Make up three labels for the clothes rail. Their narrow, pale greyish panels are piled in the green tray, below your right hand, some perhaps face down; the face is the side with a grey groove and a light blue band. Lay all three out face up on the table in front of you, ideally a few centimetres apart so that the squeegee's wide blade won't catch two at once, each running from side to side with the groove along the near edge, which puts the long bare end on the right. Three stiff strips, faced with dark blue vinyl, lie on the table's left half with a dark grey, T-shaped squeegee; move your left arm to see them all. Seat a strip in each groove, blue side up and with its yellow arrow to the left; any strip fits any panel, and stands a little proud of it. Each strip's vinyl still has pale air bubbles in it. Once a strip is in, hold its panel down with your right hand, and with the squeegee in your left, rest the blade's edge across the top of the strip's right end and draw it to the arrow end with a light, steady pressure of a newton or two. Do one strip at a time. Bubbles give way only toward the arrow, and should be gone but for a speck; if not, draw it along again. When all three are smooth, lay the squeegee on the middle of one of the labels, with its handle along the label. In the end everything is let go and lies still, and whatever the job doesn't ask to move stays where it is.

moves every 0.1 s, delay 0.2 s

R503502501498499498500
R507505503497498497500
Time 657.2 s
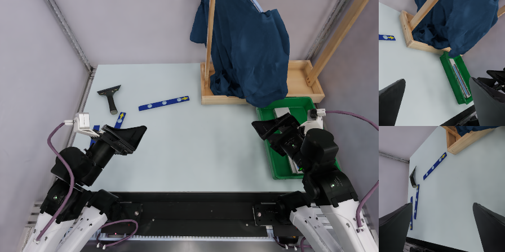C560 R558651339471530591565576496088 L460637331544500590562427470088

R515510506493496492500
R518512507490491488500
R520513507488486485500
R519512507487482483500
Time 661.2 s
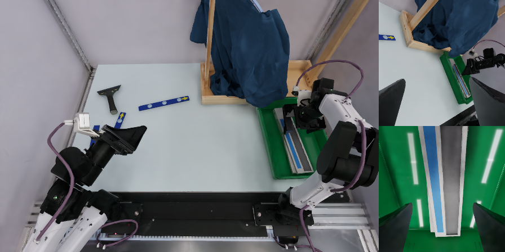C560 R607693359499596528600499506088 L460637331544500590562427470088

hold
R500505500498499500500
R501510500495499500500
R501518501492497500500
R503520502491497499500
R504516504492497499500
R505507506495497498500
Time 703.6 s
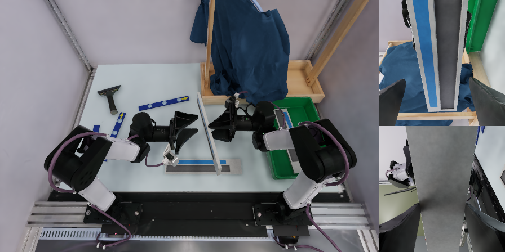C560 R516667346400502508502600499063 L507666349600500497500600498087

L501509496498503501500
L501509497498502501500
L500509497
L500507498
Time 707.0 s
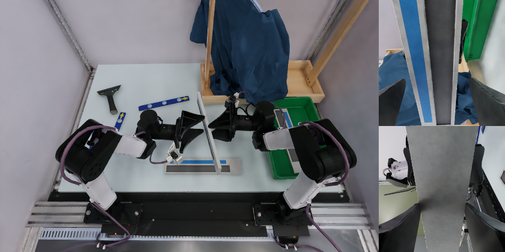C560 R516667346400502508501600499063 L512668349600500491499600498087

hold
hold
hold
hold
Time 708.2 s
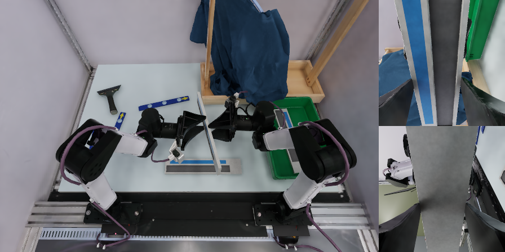C560 R516667346400502508501600499063 L513667350600501492499600496063

R500500500500500500526
R500500500500500500524 L500500499
hold
hold
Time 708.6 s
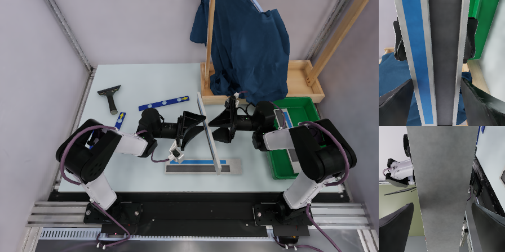C560 R516667346400502508501600499087 L513667350600501491499600496063

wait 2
R502500500
R504500500
R510500502 L497499500
R516500503 L495499500
R524501504501500493500 L491501499499499501490
R530502504502501485500 L489503497497498502490
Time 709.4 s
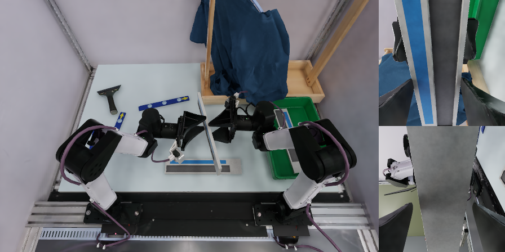C560 R516667346400502508501600499087 L513667350600501491499600496063

R536503502502500478500 L490507497492494506490
R541509499501500474500 L491510499488490510490
R549524496496500470500 L493513502484486514490
R559532493493501466500 L495519502482485516490
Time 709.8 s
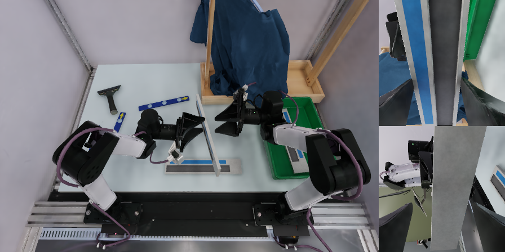C560 R523662351401510513511599508087 L512668349600503493497600492063

R553528490493500471500 L497522501485488514490
R558525488495500468500 L497525501484488515490
R562526485495499467500 L497524504483487515490
R550525482493498473500 L497515503486490512490
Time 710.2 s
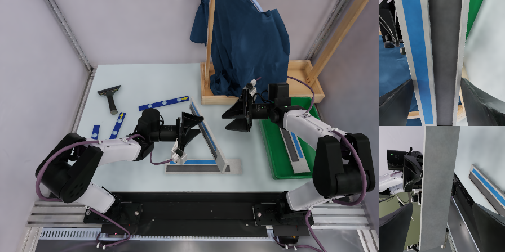C560 R534665355407531518533594510087 L510671350598516507486596476063

R547528481491498475500 L499509504487489511490
R543528480490498476500 L499507505487488511490
R534522485491499482500 L500505504489490509490
R539518492494500481500 L499506503488489510490
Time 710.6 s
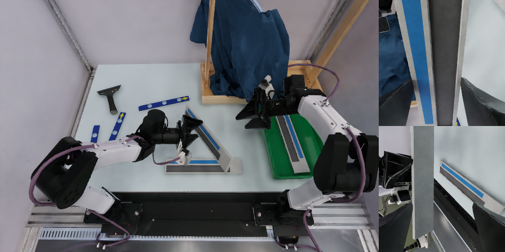C560 R547669355417553520555583510087 L510677350595529513478590462063

R542518494495501480500 L498506504487488511490
R534516495495501483500 L499503503489490509490
R539516496495501482500 L500503503488489510490
R541517496495502480500 L499505503487488511490
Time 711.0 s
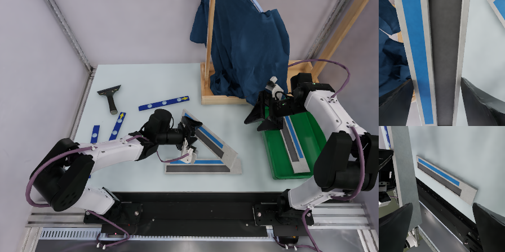C560 R560672355432570522573568510087 L509681350588543518472580446063

R535514496495501484500 L499503503489490509490
R539515496496502482500 L499505503488489510490
R542516497496502480500 L498512502485488512490
R535514496496502484500 L499511501487490510490
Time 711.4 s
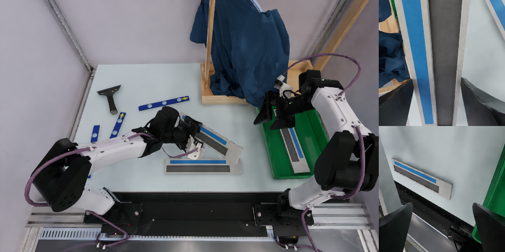C560 R568674356444579523583556510087 L509682350583552522471572437063

R540514498497502482500 L500514501486489511490
R543515498497502480500 L498516500485488512490
R536513498497502483500 L499513501487490510490
R540513500498503481500 L500512501486489511490
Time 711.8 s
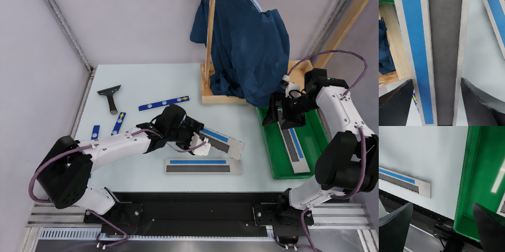C560 R580677357461589526592538509087 L509685351573564523472559424063

R544513502499503479500 L498514500485488512490
R538511502499503483500 L500511500487490510490
R542514503499503481500 L499513499486490511490
R543517504500503478500 L497516498484488513490
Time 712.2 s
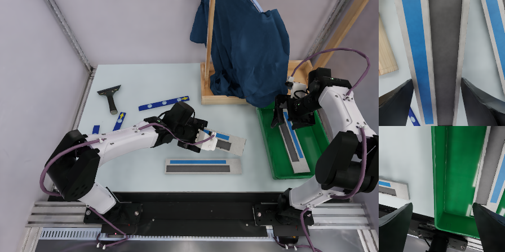C560 R589679357477594527597522507087 L509688351565573522475548416063

R541528505499502482500 L498517499481486515490
R538540504498502487500 L499518498480485516490
R530551501497502493500 L496519496479485517490
R523557502496501497500 L494519494479484517490
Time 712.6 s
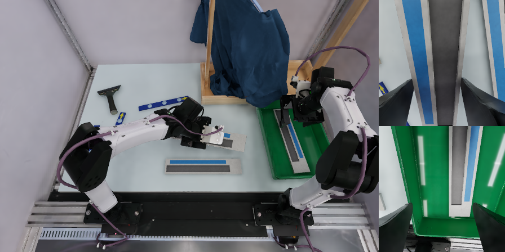C560 R599681360495595530600503506088 L509691352553583518481533407063

R514544501497501499500 L493515493484489513490
R509534502 L493516491483488513490
R508526501 L493518490482488514490
R506522498 L497522494485490511490
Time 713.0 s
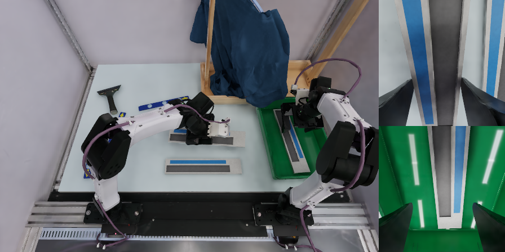C560 R605694361499596529600499505088 L508696352538592509492513401063

R504520494496501501500 L497526494489493509490
R503518492495501501500 L493527491492496506490
R502516490495501502500 L495517493495498504490
R501516490495501502500 L497516495496499502490
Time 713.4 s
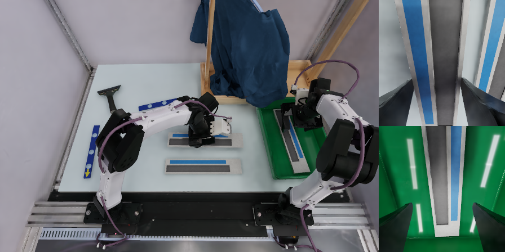C560 R606695363500595532600498506088 L508702352529596502501502400063

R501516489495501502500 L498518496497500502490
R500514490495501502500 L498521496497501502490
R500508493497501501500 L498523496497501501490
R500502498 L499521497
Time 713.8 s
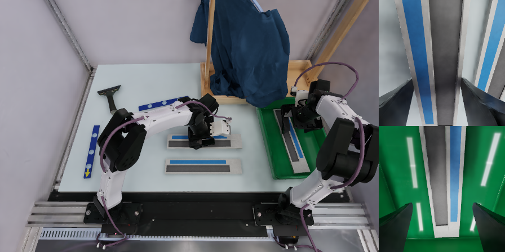C560 R607698362500596529600498505088 L508703352528596502502501400063

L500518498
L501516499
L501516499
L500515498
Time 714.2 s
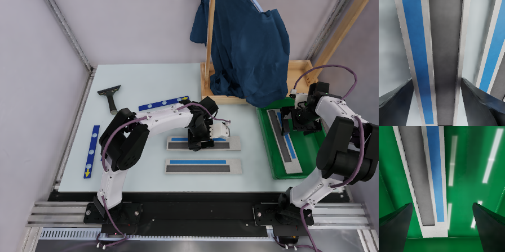C560 R607699361500596528600499505088 L508706351528596501502501400063

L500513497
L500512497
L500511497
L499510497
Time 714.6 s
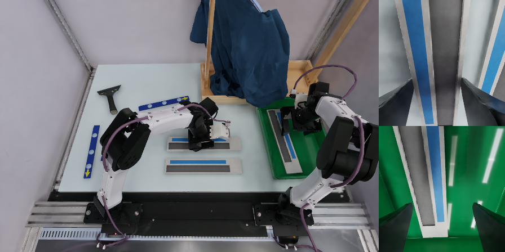C560 R607699361500596527600499505088 L508707351528596501502501400063

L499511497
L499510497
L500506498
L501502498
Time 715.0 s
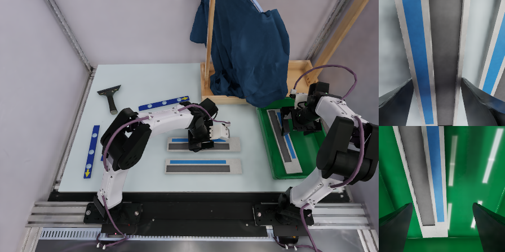C560 R607699361500596527600499505088 L507710351527596501502500400063

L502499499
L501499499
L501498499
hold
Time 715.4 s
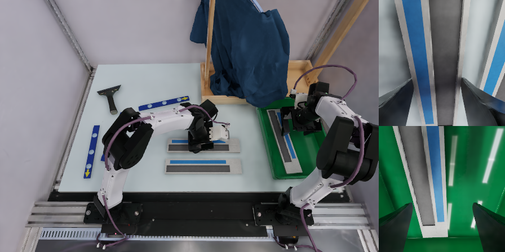C560 R607699361500596527600499505088 L507711351527596500502499400063

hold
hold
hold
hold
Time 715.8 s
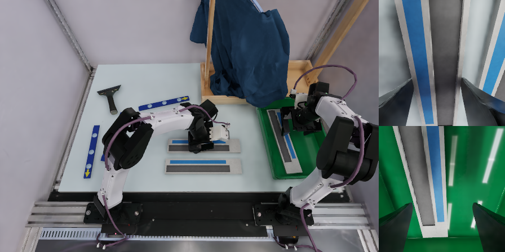C560 R607699361500596527600499505088 L508711350528596499502499400063

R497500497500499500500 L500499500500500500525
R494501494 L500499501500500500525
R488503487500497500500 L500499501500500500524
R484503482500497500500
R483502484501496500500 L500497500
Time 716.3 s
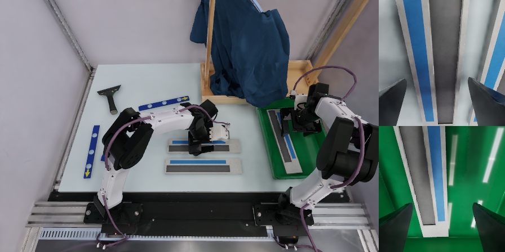C560 R606700359499596527600499505088 L508711350528596499502499400087

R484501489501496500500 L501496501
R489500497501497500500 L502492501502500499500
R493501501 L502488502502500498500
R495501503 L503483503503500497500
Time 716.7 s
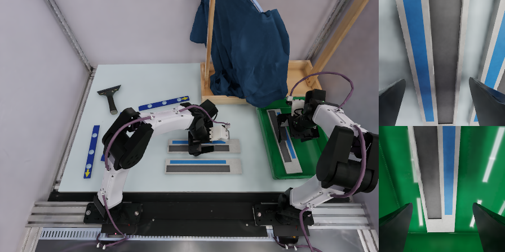C560 R602701353499596527600499508088 L508711350528596499501499400087

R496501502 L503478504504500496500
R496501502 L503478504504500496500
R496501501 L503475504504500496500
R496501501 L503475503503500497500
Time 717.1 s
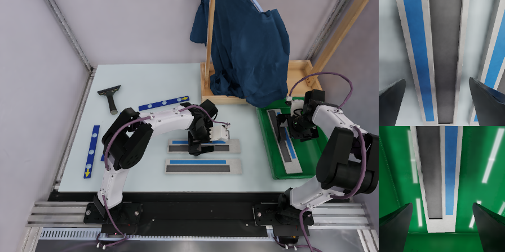C560 R602701353499596527600499508088 L508710351528596499501499400087

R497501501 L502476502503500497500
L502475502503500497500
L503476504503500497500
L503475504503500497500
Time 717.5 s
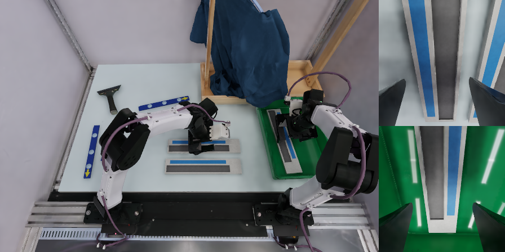C560 R601701354498596527600499509088 L508707351529596501501500400087

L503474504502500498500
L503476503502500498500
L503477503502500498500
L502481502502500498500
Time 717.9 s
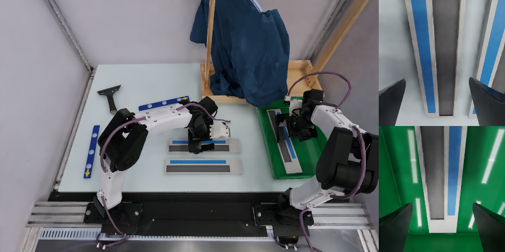C560 R601701354498596527600499509088 L508705351530595501501501400087

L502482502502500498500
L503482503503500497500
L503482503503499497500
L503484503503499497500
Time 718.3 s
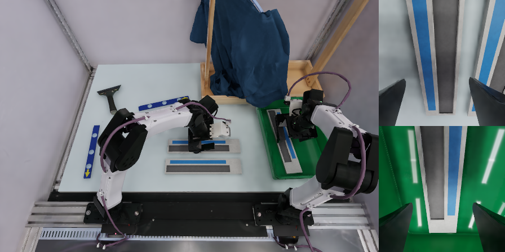C560 R601701354498596527600499509088 L508704351529596500501500400087

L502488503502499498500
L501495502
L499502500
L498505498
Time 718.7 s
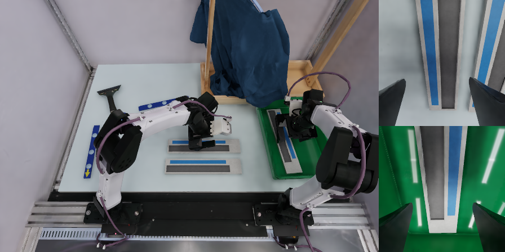C560 R601701354498596527600499509088 L509699352533594504501504400087

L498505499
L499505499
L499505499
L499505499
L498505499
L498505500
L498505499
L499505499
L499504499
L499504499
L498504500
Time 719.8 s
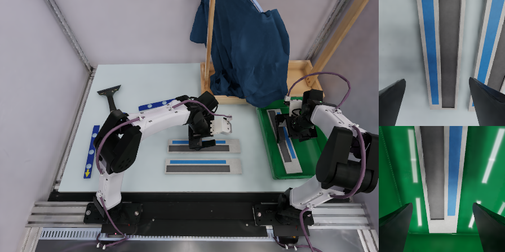C560 R601701354498596527600499509088 L509698352533594504501503400087

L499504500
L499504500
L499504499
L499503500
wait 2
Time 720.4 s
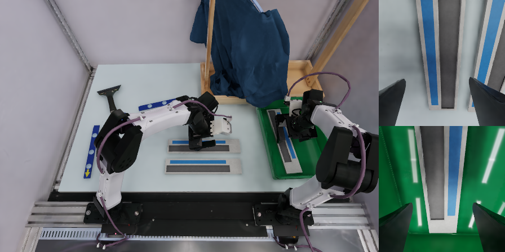C560 R601701354498596527600499509088 L509699352532595503502503400087

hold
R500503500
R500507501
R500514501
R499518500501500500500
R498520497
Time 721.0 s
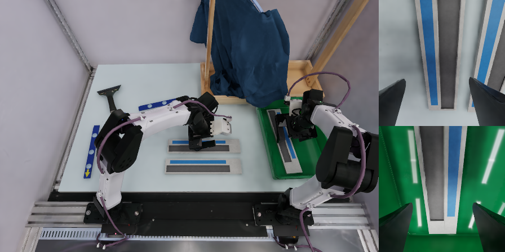C560 R601701354499596528600499509088 L509700352532595503502502400087

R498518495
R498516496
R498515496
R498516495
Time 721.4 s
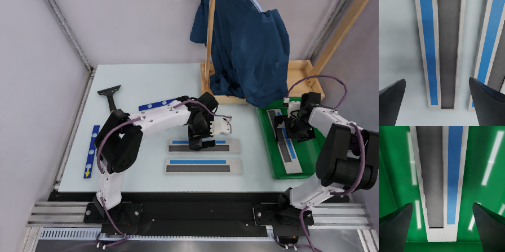C560 R601705355499596529600499509088 L509700352532595503502503400087

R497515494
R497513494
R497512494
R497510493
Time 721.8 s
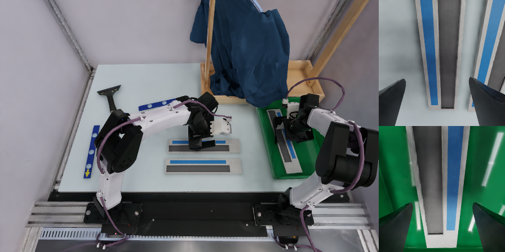C560 R602708356499596529600498509088 L509700352532595503502503400087

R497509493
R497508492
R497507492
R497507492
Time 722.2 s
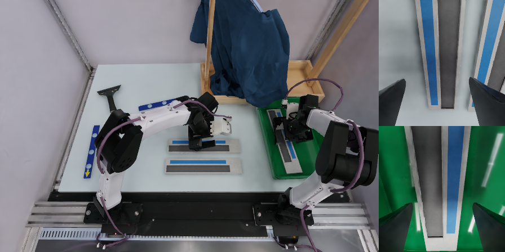C560 R602709356499595530600498509088 L509700352532595503502503400087

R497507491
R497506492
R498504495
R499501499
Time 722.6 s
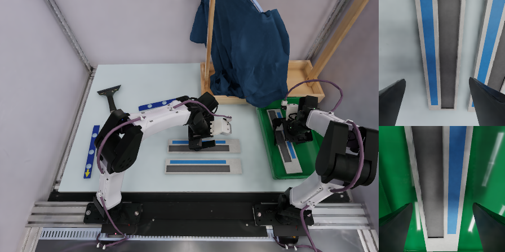C560 R601710355499596529600499509088 L509700352532595503502503400087

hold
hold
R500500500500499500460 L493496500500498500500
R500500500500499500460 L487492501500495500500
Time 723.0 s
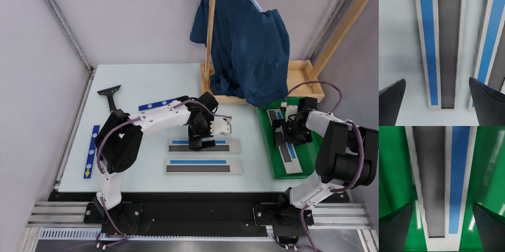C560 R601711354499596528600499509088 L509700352532595503502503400087

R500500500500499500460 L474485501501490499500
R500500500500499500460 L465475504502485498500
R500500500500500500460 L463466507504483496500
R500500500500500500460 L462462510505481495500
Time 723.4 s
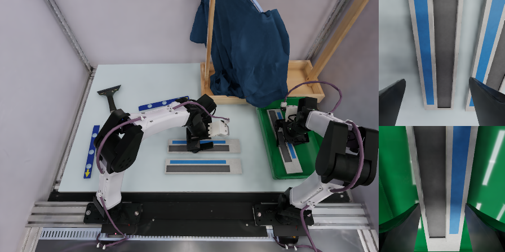C560 R601711354499596528600499509063 L503702350528596501506500400087

L461467508505481495500
L457476504503481497500
R500498500 L454482505503480497500
R500496500 L455484506504480497500
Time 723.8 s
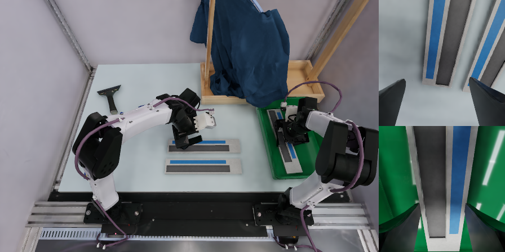C560 R601711354499596528600499509063 L490695352530595509524502403087

R500495500 L454485507504480496500
R500495500 L469486506505486496500
R500489500 L470486507505486496470
R500482500 L468487507505485497470
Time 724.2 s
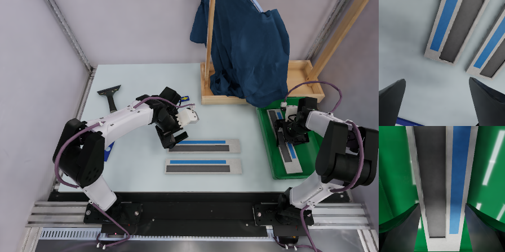C560 R601711354499596528600499509063 L477694352528595514540502408087

R500476500 L460488507505483497478
R500476501 L468488507505486497500
R500469502 L468487507505486497500
R501464503 L467488506505486497500
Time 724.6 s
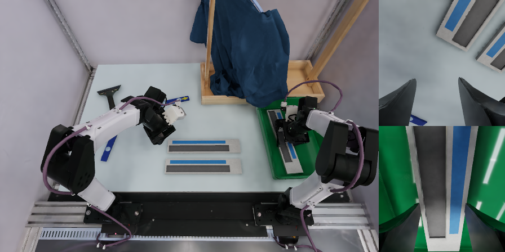C560 R601710353498596526600500509063 L466694353526595519553503415057

R501458504503500499490 L459490506504483497500
R501464504503500499490 L468490505504486497500
R499465497502498500490 L469489506505487497500
R496466490501497500490 L468489505505487498500
